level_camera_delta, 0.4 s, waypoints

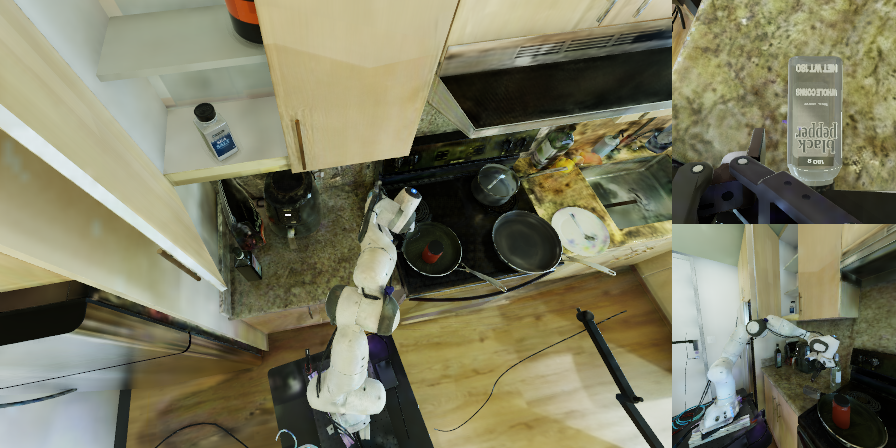R 179 1308 550, -31 93 -21, -53 1 85, 88. Camera 1446, 0 90 44, 100 0 0

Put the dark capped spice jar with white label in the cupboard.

R500620500502500500499
